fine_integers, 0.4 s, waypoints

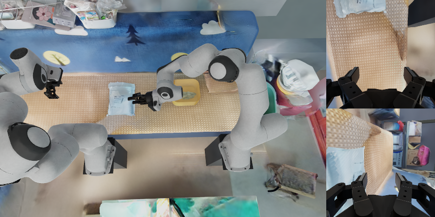R 299 213 173, 1 94 -34, 1 34 94, 52. L 291 590 362, 0 0 -100, -100 6 0, 80. Camera -224 28 1360, 36 -1 -93, -3 -100 0
29923,21278,17265,276,25720,17953,5199,29061,59027,36212,21549,-22835,-29,8006

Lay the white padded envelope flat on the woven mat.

30017,21503,16987,248,25750,17897,5207,29112,59080,36251,21419,-22957,23,7902
